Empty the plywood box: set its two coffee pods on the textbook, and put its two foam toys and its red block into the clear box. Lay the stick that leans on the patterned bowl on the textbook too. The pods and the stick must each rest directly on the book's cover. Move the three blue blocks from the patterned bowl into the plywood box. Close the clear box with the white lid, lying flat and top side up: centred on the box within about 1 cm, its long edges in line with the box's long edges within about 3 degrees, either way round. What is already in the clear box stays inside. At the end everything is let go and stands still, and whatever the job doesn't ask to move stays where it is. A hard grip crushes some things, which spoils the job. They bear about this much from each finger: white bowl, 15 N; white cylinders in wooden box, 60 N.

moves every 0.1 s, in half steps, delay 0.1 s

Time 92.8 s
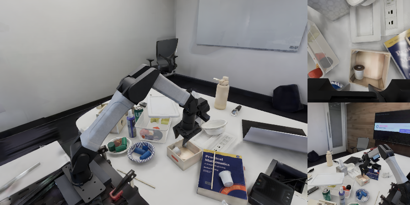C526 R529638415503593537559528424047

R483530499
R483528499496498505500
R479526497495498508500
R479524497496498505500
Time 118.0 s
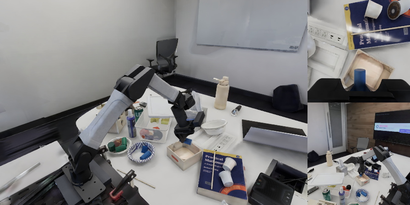C526 R536643422538592488452509413026

R501506497
R501506497
R501504497
R501506497
R501504497
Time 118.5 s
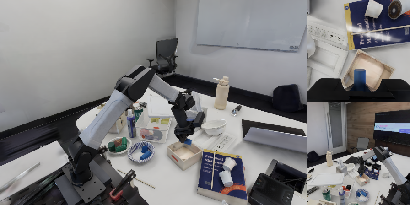C526 R536643422537592489452509412026

R501504497
hold
hold
hold
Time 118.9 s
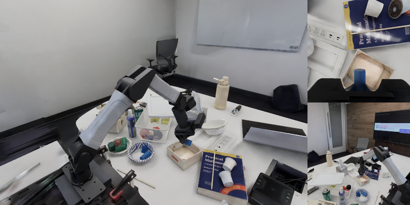C526 R536644422536593490453509412026

hold
R501526497498504501490
R500550493497506502490
R498548489495508503490
R496548490495506503490
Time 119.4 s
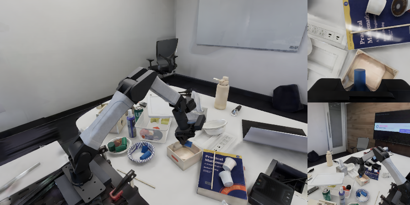C526 R536648422536593489453508412026

R505538497499506498490
R511532502502506496490
R509526499501506497490
R507524500
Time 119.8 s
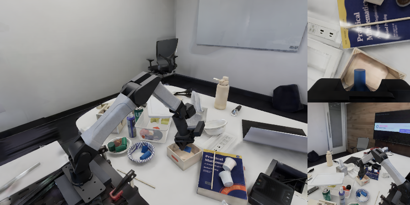C526 R536655421535593488452507412026

R511518502502504496490
R512514504503504493490
R509512504504504495490
R502512499
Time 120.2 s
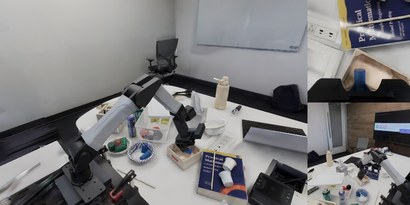C526 R537658422536593490452509413026

R498516497
R500520496500504500490
R502516499
R503508501
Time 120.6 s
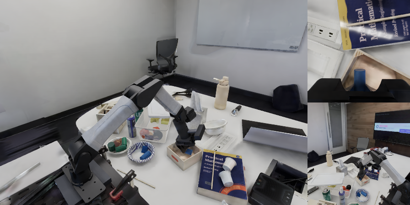C526 R538660423537592490452511413026

hold
hold
hold
hold
R502500499501504497516
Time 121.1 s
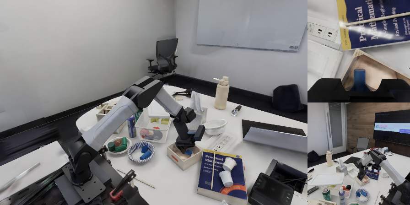C526 R538661423537592490452511413026

R502500499501502497516
R501500497499502498512
R496502493
R496502493
